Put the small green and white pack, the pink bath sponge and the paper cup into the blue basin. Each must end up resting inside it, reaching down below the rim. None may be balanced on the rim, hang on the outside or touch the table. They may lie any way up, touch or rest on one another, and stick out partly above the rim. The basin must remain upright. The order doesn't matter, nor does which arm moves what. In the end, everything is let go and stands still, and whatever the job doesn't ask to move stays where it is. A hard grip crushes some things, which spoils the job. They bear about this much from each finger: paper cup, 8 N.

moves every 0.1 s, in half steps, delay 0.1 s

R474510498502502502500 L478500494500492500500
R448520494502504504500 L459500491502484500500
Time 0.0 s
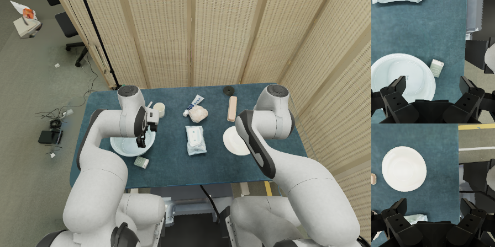C559 R574713355500600499497499400085e572629237 L449717355500600495501495400085e447628240

R420530492503506508500 L437500485502476500500
R402540491503506508500 L423502478502470502500
R397544488505508510500 L418504474502468504500
R425536488503506508500 L442506476502476504500
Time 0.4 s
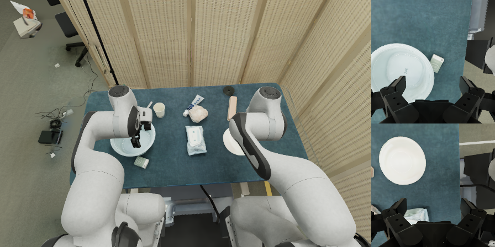C559 R564715354497600499496499400085e572629237 L441716355501600497511497401085e448628239

R427536489503508508500 L444508474502476502500
R423536488505508508500 L440508473502474502500
R411540489505510510500 L430508473502470504500
R429534489503508508500 L444508476500476504500
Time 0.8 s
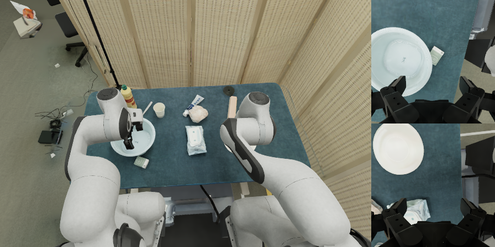C559 R554719353494600501493500400085e573629237 L432716352501600498523498403085e451629237

R427536489503508508500 L443508478502476502500
R423538490503508508500 L440508477502474502500
R409542489503508510500 L430508475502470502500
R428536491503506508500 L445510480502478502500
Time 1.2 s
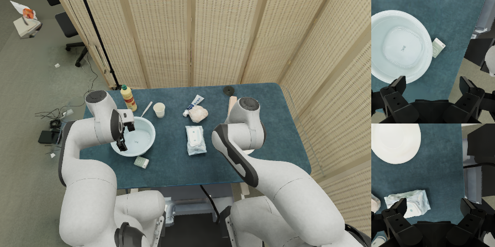C559 R543723352490599503490502400085e574628237 L423716350501600498534498406085e453630237

R427538489501508508500 L441510480502478502500
R423540490503510508500 L437510481502478504500
R411544489503510510500 L425510478502476504500
R431536489501506508500 L443510484502482502500
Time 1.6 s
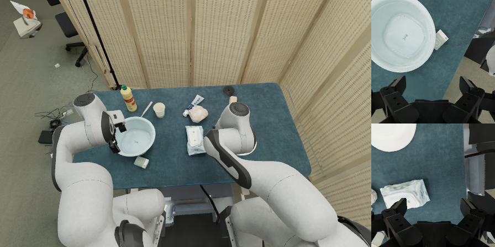C559 R532727351486599505487503401085e574627240 L414716347501600499544499410085e455630237

R429538489501506508500 L463510489500488502500
R423538490501508508500 L482510497500494502500
R411544489501510510500 L490508499
R429538489501508508500 L492508499
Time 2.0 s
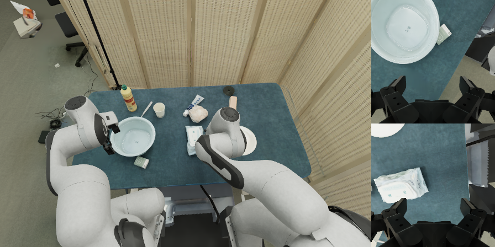C559 R521731350483598506485504401085e574626244 L409716346501600500549500413085e456630237

R427538487499508508500 L492508499
R423540488501508508500 L494510500
R411542487501510510500 L496508500
R429534489499508508500 L498508498
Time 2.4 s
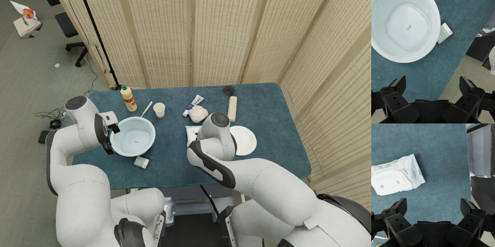C559 R511736349480598508482504402085e572624249 L409716346500600500550500413085e455630237

R425534490499508508500 L498504498
R418534494499508510500
R404538493499508512500
R424532492499506510500
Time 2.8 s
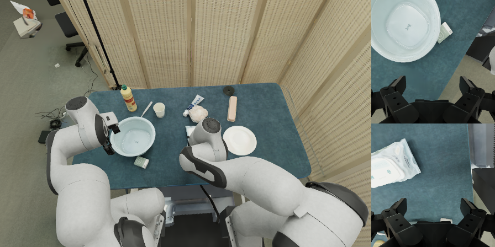C559 R501740348476597510479505402085e570622256 L409717346500600500550500413085e455630238

R420536492499506508500
R416536494499508510500
R404538491499510512500
R423532490497508510500
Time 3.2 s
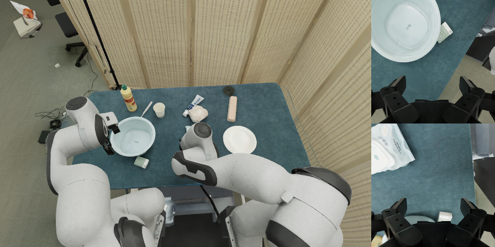C559 R490744347473596511477505403085e566621264 L408717346500600500550500414085e455630238

R419536490497508510500
R414536492497508510500
R404540491499510512500
R423534490497508510500
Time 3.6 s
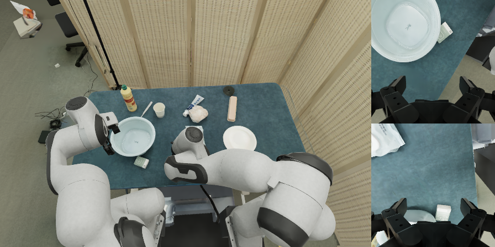C559 R479748346469594512474504403085e561621272 L408717346500600500550500414085e455630238

R421538490497506510500
R416538494499506510500
R406542493499508510500
R424536492499506508500
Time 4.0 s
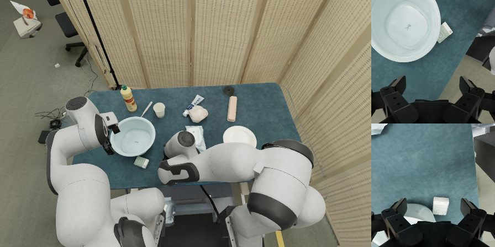C559 R469751345466593514471503404085e555622281 L408717346500600500550500414085e455630238

R422542492497506508500
R420548496499506510500
R438538499499506508500e459528565 Le498500498
R436544497497506508500
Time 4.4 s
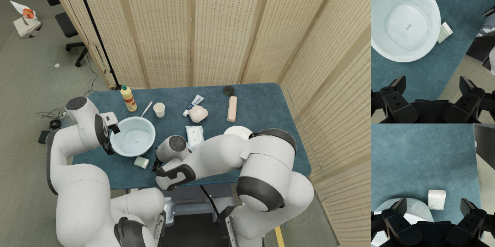C559 R458756343463592515469503405085e550625291 L408717346500600500550500414085e455630237

R450536500498506506500
R454540505500504506500
R466530503e464524529 Le496500500
R468534504500502504500
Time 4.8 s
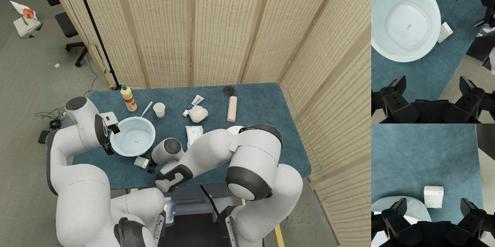C559 R452760343461591515467501406085e545629297 L408717346500600500550500414085e455630237

R470536504500504504500
R470536504500504504500
R470534502
R472532502500502504500
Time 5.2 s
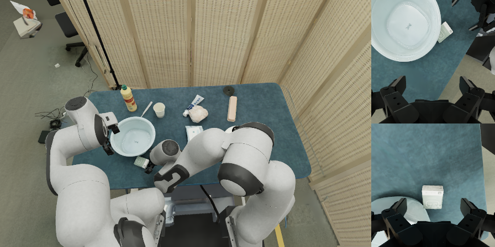C559 R449764344460590515466500406085e541631300 L408717345500600500550500414085e455630237

R476528504
R478526504
R480524505502502504500
R480524503
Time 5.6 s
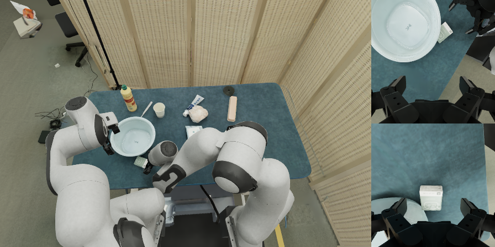C559 R446767344459590515466500406085e537634302 L408717346500600500550500413085e455630237

R484520501
R488516501
R490510501
R492508501
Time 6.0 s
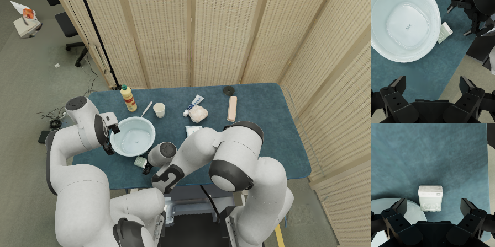C559 R445769344458590515466500406085e536635303 L408717346500600500550500413085e455630237

R492506501
R492506499
R494508500
R496506500
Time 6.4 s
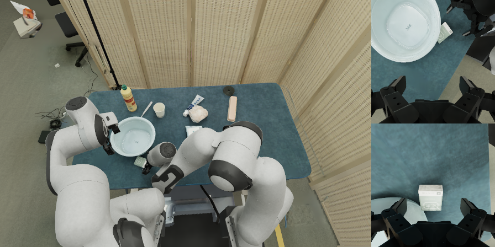C559 R444769344458589516465500406085e535635303 L408717346500600500550500413085e455630237

R498504500
hold
hold
hold
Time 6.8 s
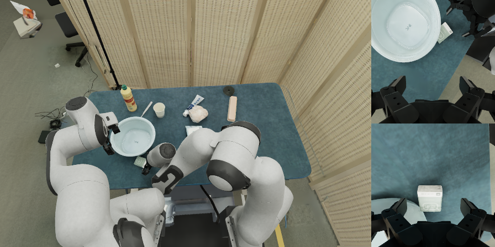C559 R444770344458589516465500406085e534636304 L408717346500600500550500413085e455630237

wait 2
R502500506500500500485
R501500512500500500485
R491520515500500500489
R483540517
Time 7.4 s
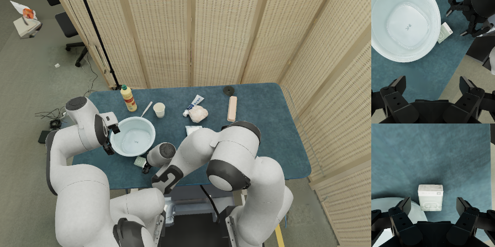C559 R444770345458589516465500406071e534637304 L408717346500600500550500413085e455630237

R475558516
R469566514
R471558510
R473546508
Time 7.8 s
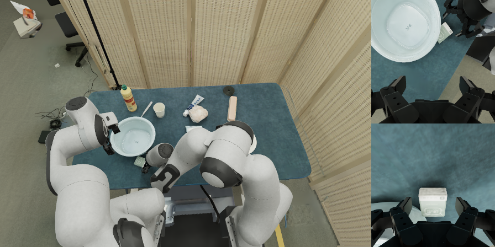C559 R441777347458589516464500407070e530641307 L408717346500600500550500413085e455630237

R481526509
R487512507
R494502506
R498500504
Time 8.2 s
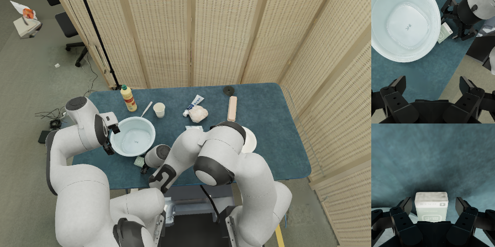C559 R439781347458589516464499407070e526645309 L408717346500600500550500413085e455630237

R498500504502498500460
R500500502502498500460
R500500502502498500460
R500500502500498500460
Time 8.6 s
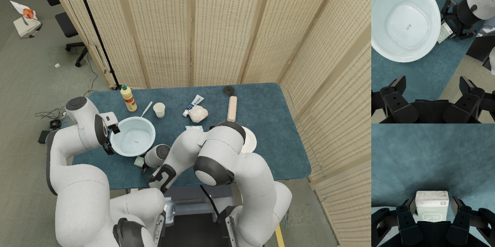C559 R439781347458589516464500407053e526645309 L408717346500600500550500413085e455630237

R500502500500498500460
R502504500500500500460
R502504500500500500460
R502504500500500500460
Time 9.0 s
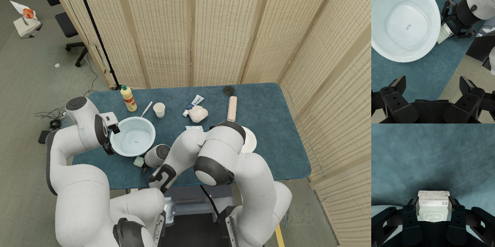C559 R438781348457589516465500406044e526645309 L409717345500600500550500413085e455630237

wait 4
R507498488
R510494479
R517484461
R517484461e510478475 Le500500502
R517484463e510478475 Le500500502
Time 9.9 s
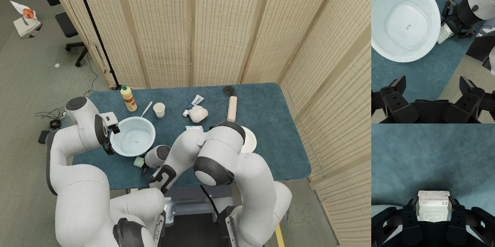C559 R438781347457588517465501406044e526645309 L409717345500600500550500413085e455630237

R516484471e512478477 Le500500502
R521474459
R521474463e518468467 Le500500502
R520474467e518470469 Le500500502
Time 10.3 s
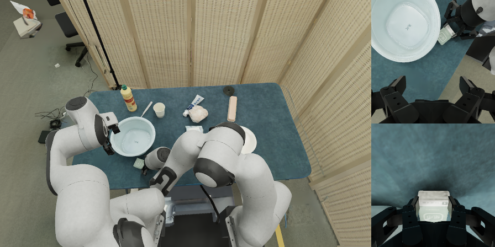C559 R439781344457589516467501406044e525644308 L409717345500600500550500413085e455630237

R516474477496506498490e516472473 Le500500502
R518450475498506500490
R516450479498506500490e531460464 Le500500502
R515454481498506500490e529462466 Le500500502
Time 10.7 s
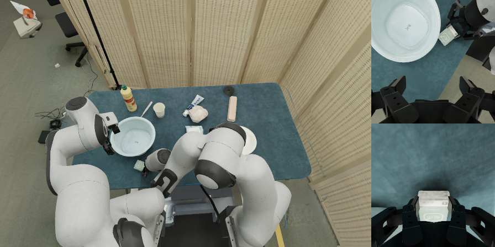C559 R440780342457589516467501406044e526643306 L409717345500600500550500413085e455630237

R518440473498506498490
R518448475496506498490e537456463 Le500500502
R518432475496506498490
R519442481496506496490e547456465 Le500500502
